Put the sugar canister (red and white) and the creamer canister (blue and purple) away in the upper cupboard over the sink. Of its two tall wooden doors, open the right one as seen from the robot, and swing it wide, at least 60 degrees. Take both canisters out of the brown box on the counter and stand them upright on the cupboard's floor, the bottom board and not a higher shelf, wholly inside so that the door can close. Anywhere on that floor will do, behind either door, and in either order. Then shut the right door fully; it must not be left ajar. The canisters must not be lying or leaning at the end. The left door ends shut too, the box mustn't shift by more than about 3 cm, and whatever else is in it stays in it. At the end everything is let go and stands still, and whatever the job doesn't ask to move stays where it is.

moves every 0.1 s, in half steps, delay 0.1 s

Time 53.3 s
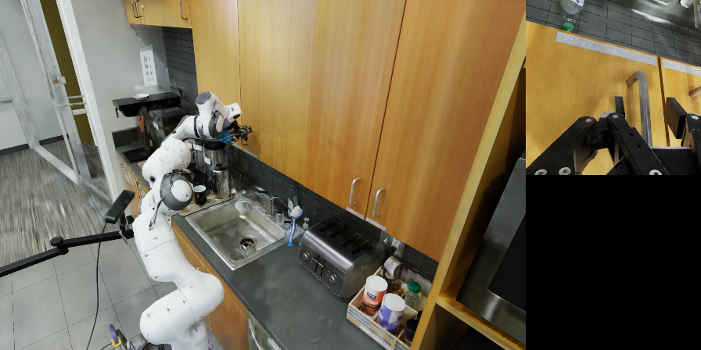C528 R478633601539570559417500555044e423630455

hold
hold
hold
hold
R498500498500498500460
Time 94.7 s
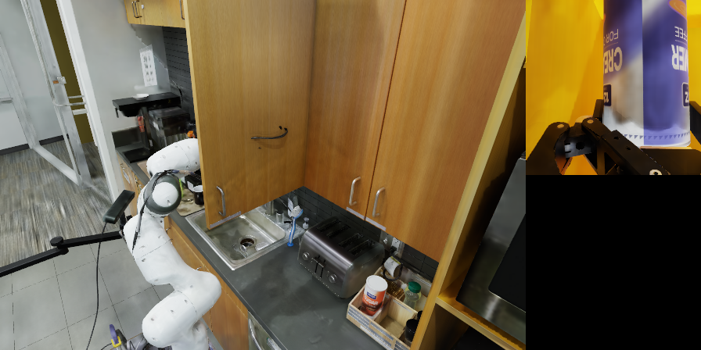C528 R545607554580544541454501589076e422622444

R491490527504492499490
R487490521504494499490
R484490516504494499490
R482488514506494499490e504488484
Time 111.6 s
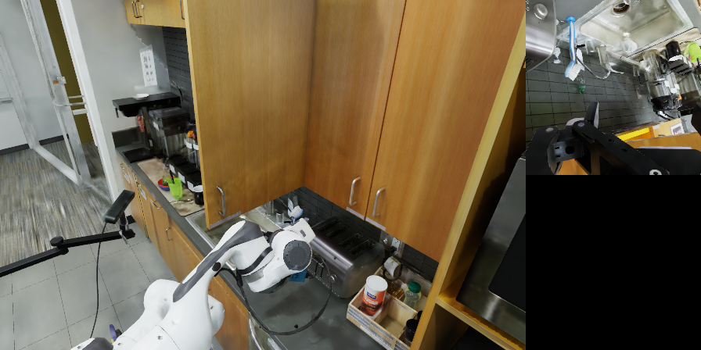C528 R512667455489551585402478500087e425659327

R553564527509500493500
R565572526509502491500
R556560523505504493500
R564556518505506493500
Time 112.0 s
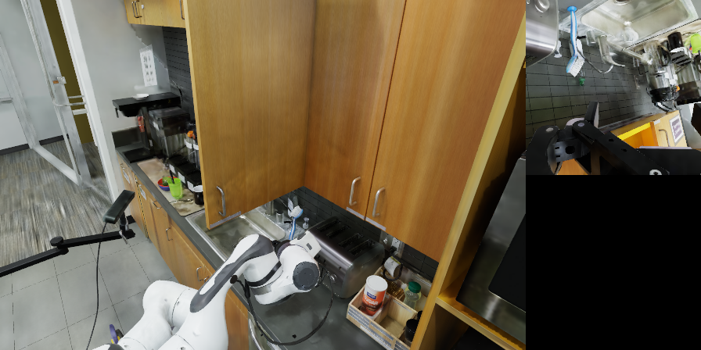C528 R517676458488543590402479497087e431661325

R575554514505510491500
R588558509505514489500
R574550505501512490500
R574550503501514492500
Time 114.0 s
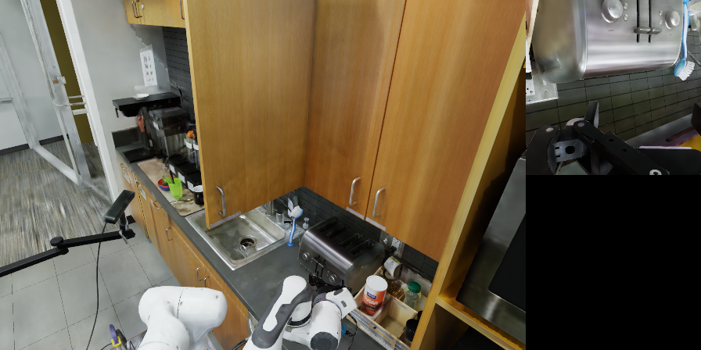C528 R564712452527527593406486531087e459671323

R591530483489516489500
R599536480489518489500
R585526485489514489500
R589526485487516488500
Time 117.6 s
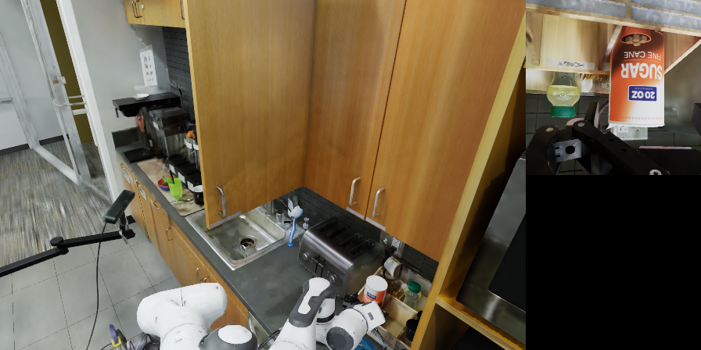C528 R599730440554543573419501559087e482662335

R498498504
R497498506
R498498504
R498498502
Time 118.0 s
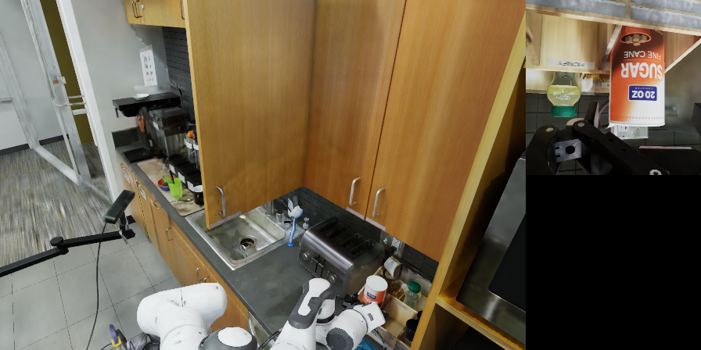C528 R599730440554542573419500559087e482663334

hold
hold
hold
hold
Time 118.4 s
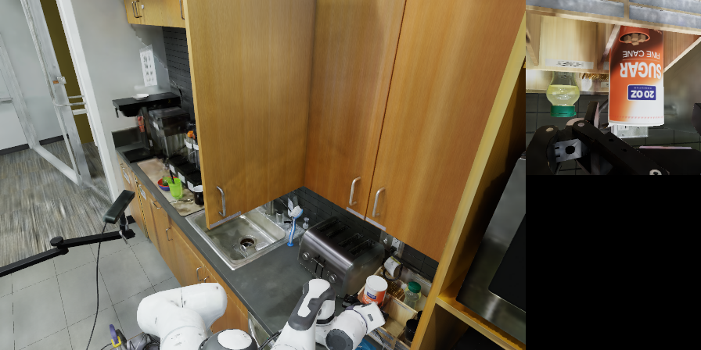C528 R599730440554541574419500559087e483664334

hold
R513502524
R527508544
R544512568
R562516583498502502500
R576522586
R577522578499506504500
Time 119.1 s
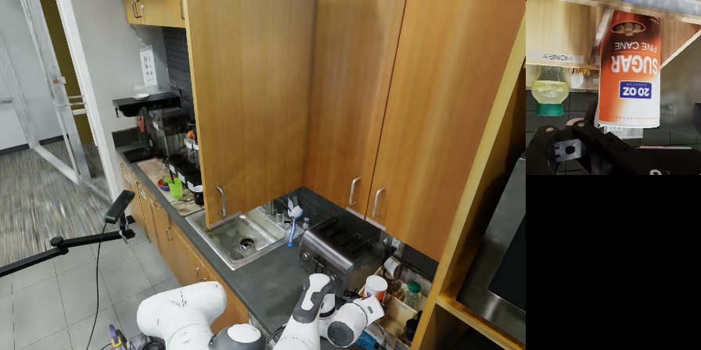C528 R601730448553541574418501557087e489664338

R574518566499506504500
R561514544501506504500
R549510528501506504500
R536506515501506504500
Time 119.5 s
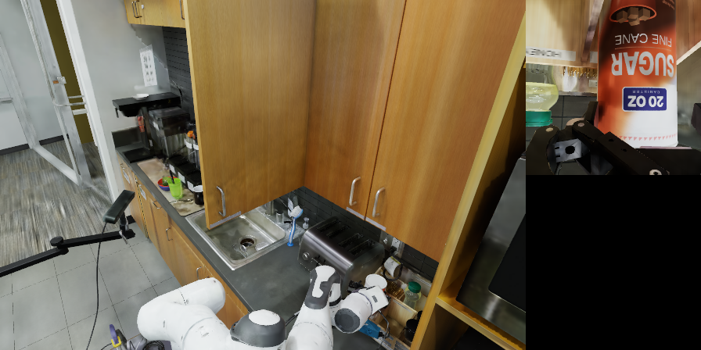C528 R608732458553542574418501558087e499665346

R529506510501506504500
R523504509501504504500
R521502509
R519502510501504504460
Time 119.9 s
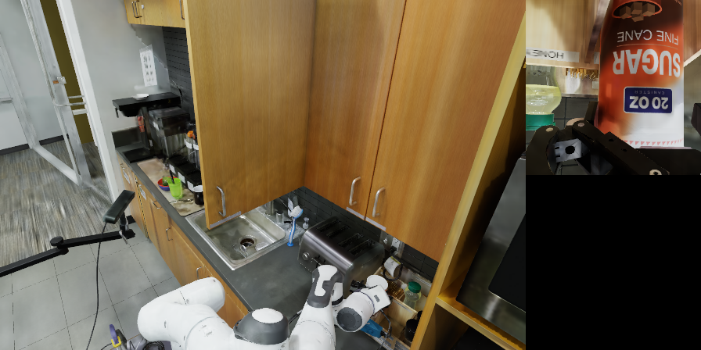C528 R610733459553542574419501558087e501666348

R519502508501504504460
R519502510501504504460
R517502510501504504460
R515502512500502502460
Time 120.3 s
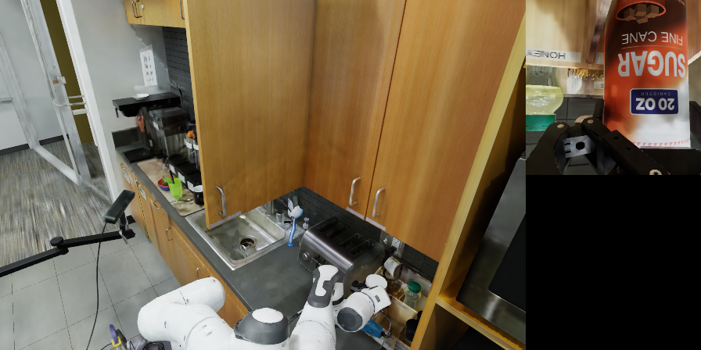C528 R611733459553542573419500559076e501666348

R511502509500502500460
R507502505
R504502499
R501502494
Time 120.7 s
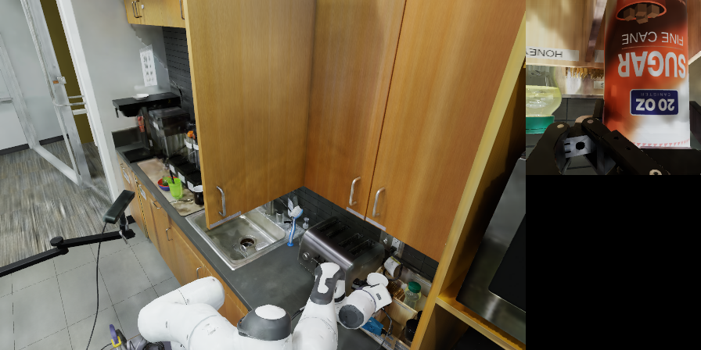C528 R613733461554542573419499559076e503666350

R499502492
R499486492
R499470494
R497432496498506500490
R497392496498508500490
R493356495498510498490
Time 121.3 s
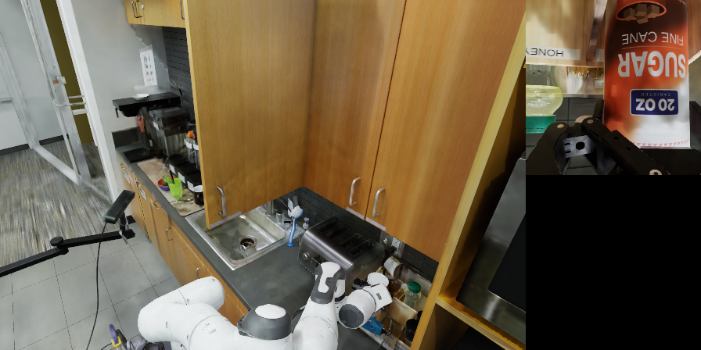C528 R613731461555542573420498560076e502664350

R487336494499512496490
R479350489501512494490
R470378486501510492490
R469426488501506496490
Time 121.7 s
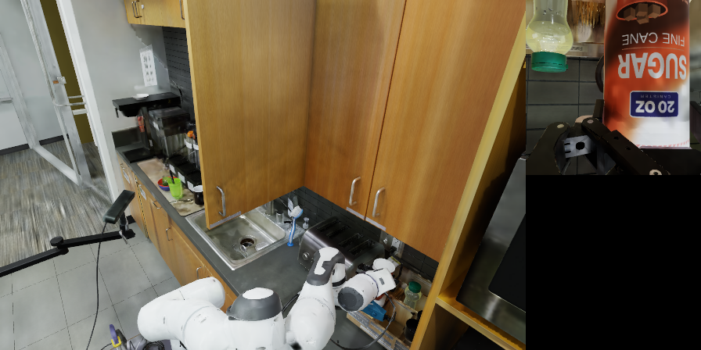C528 R615712461560538570424499565076e499654352

R471462488
R477480493
R482482498
R486478500
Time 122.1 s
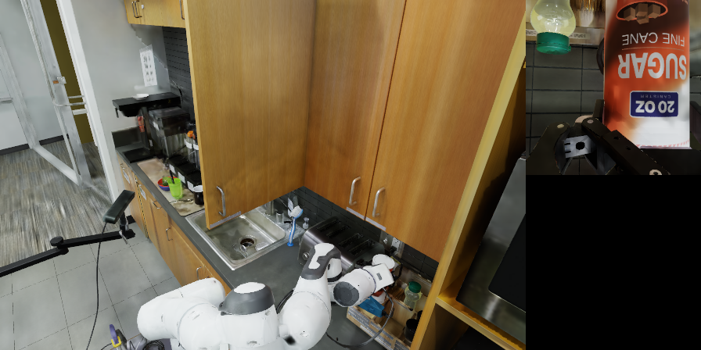C528 R613707459561538569425499567076e495650352

R486478500
R488478500
R490484499
R492492497
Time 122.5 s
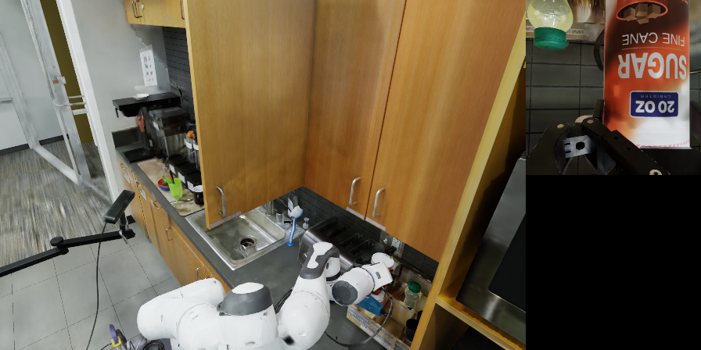C528 R612705459562537570425499567076e495649351

R496498498
hold
hold
hold
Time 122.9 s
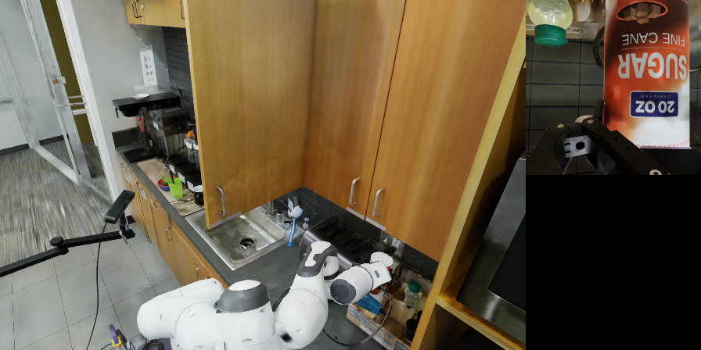C528 R611704459562538569426499567076e493648351

R504502501
R504502501
R504502501
R504502501
R504502501
R504502501
R496486503509494493490
R487470506516486486490
R467464494522472483490
R446462481529460479490
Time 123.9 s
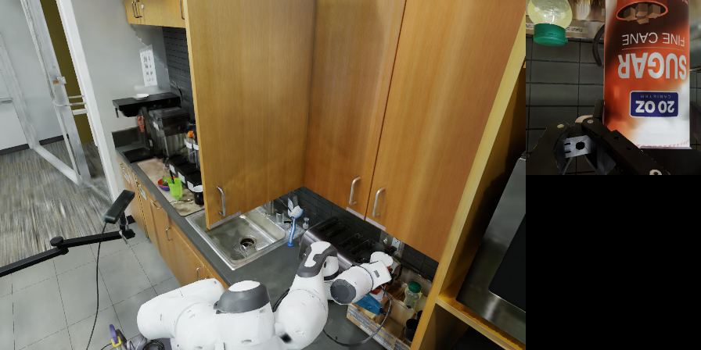C528 R610703460560536572423500564076e491651348

R429468459529458481490
R416470445527460481490
R416470451524466483490
R408468462518470486490
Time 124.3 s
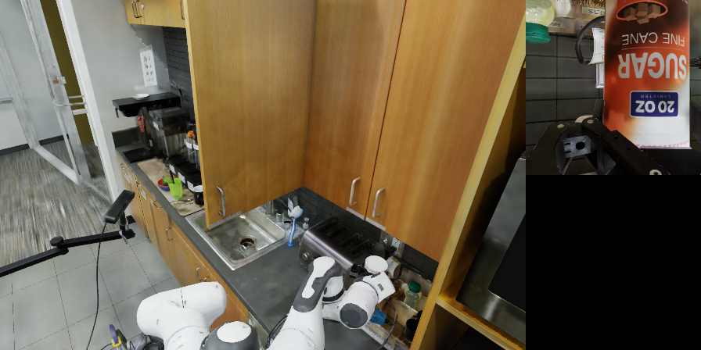C528 R603704453548530583414498551076e484663336

R401468471513474490490
R396470475507476491490
R417474487505482491490
R415472487503486492490
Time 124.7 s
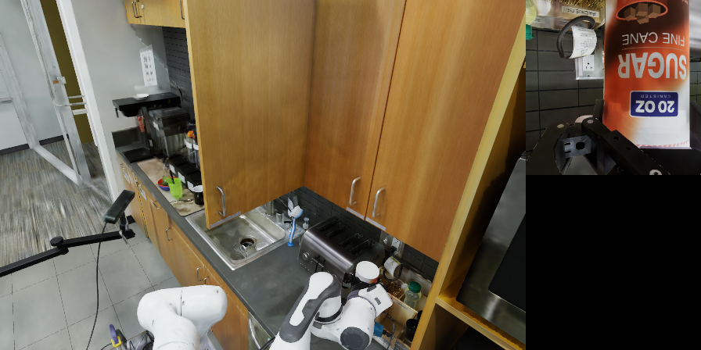C528 R592702445539526588409497541076e472671327

R409468486503488492490
R397464485503488494490
R413468489503490494490
R411462485501494496490
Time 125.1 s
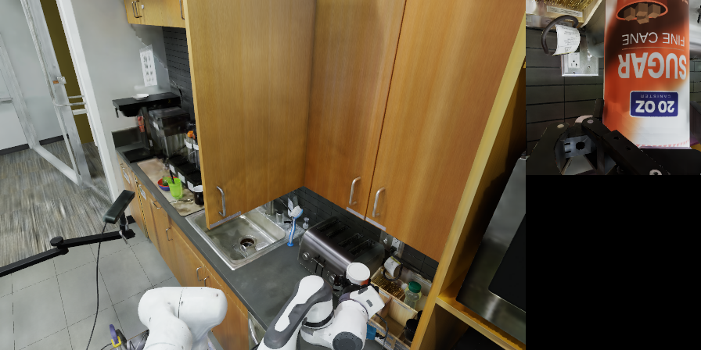C528 R582700441535526590407498537076e462670324

R411456485
R403450484498496500490
R417458489e408488496
R400448479494500503490
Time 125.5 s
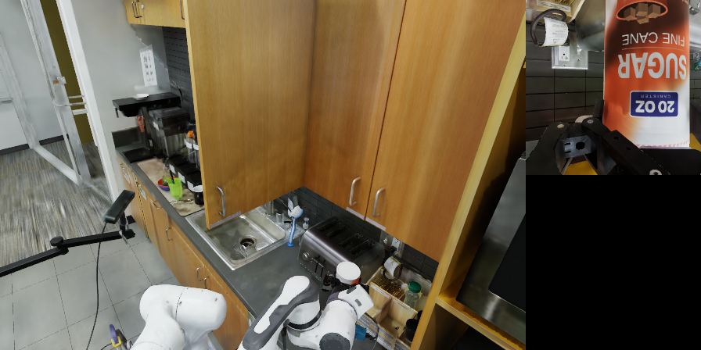C528 R572694437535527590407500536076e449668322

R385438471491502505490
R369422471489502507490
R358416472487504508490
R360408490485504508490
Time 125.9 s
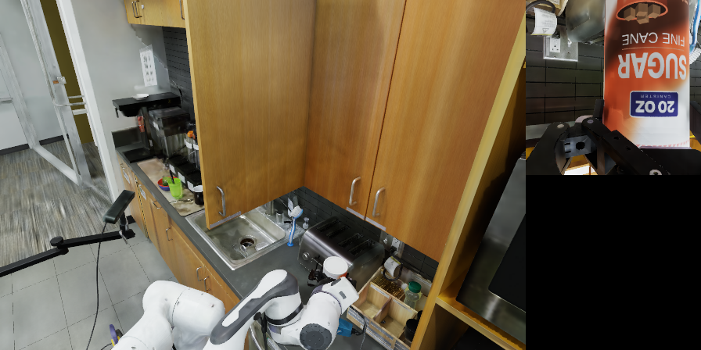C528 R558684432535531588407501537076e430665325

R368400511485504508490
R380388537489502509490
R392376557493500507490
R406362561
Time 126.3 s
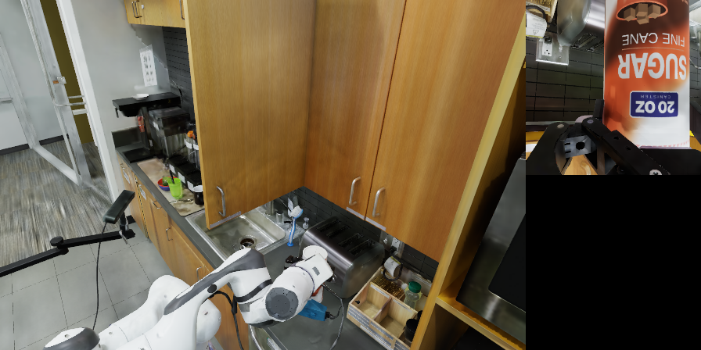C528 R541670432537543582408501540076e410660333

R418354558504496502490
R430344540506498503490
R443334523508498503490e506492501
R442328509508498501490
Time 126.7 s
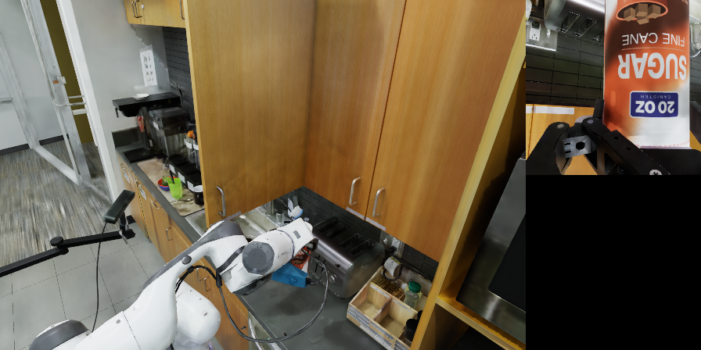C528 R530651440537546580409502541076e405658336

R441328501508498501490
R436336494506498503490
R431340491506500503490
R421348486505500505490
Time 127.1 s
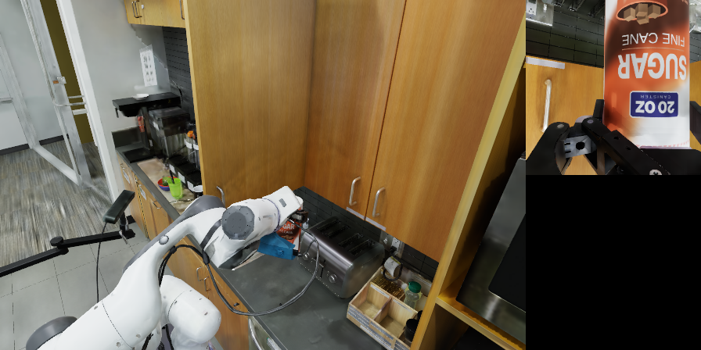C528 R521628441539545580409502542076e404656338

R418352481505502505490
R410360476505506505490
R407366472503508504490
R401374467504512502490
